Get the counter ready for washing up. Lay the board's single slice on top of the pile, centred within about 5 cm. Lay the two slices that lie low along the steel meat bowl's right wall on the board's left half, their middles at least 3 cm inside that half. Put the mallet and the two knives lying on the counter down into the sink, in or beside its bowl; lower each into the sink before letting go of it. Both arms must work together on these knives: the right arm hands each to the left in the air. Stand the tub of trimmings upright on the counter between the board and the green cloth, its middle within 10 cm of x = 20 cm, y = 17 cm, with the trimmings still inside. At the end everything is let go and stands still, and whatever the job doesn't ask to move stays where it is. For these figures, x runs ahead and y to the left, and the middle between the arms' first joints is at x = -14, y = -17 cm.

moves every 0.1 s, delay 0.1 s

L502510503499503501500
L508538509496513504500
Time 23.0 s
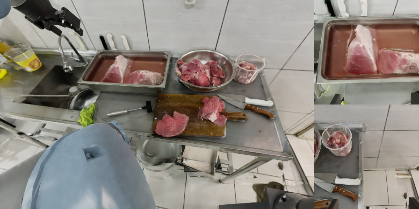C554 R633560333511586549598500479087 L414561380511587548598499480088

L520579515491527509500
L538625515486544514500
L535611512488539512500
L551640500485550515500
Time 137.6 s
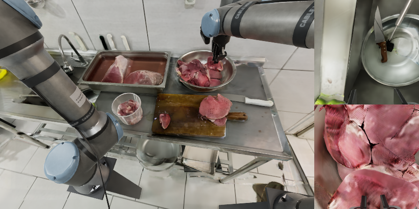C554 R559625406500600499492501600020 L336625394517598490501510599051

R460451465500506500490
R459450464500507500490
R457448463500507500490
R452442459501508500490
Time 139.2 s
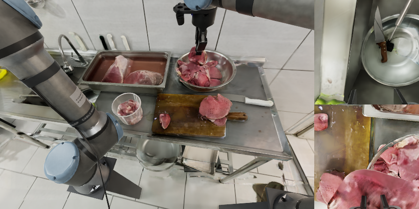C554 R530593381500600500508500600020 L336625394517598490501510599051

hold
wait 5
R497508500
R486527498499503499490
R471555493499506499490
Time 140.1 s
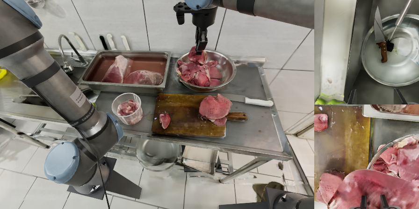C554 R530593381500600500508500600020 L336625394517598490501510599051

R455586485499509499490
R445613475500512500490
R455595477500510500490
R456605468500511500490
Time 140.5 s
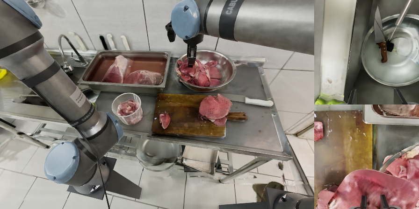C554 R521610379500600500514500599020 L336625394517598490501510599051

R460608460500511500490
R464612453500512500490
R470604451500512500490
R479583458500509500490
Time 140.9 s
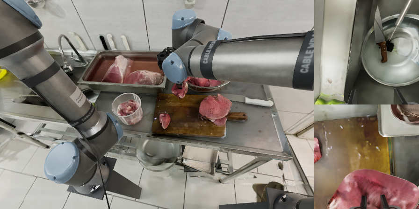C554 R511635370500600500524500597020 L336625394517598490501510599051

R487556470500507500490
R493533481500504500490
R496518490
R498509495
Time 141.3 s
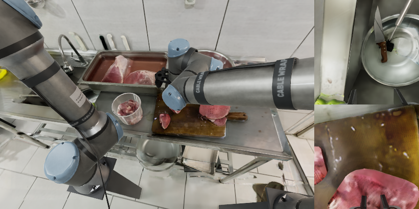C554 R507651362500600500530500595020 L336625394517598490501510599051

R498505497
R499502498
R499501499
hold
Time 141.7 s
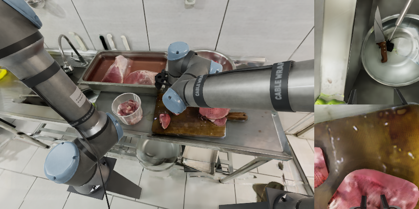C554 R506653361500600500530500595020 L336625394517598490501510599051

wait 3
R500500500
R500501501
R500503501
R500505501
R500505501
R500505501
R500504500500500500520
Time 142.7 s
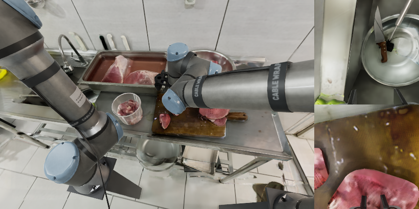C554 R506654361500600500530500595020 L336625394517598490501510599051

R501503500500500500520
R501502500500500500520
R501501500500500500520
R501501500500500500518
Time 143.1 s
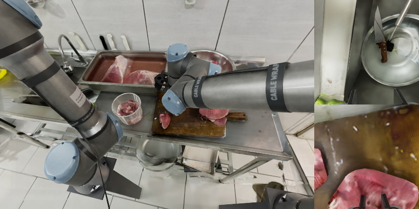C554 R506654361500600500530500595030 L336625394517598490501510599051

hold
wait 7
R500492500
R500484500
R509471496
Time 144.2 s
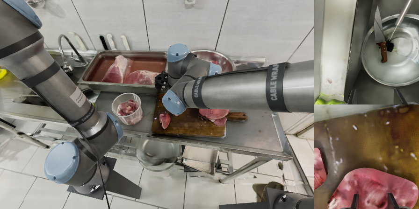C554 R507655361500600500530500595040 L336625394517598490501510599051

R516458494
R532452488500500500506
R544449484500500500506
R555450480500500500510
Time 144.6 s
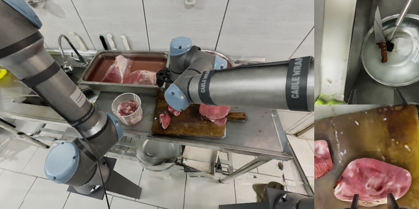C554 R510646360500600500530500595040 L336625394517598490501510599051

R560450478500500500510
R563451476500500500510
R565452476500500500508
R557458478500500500507
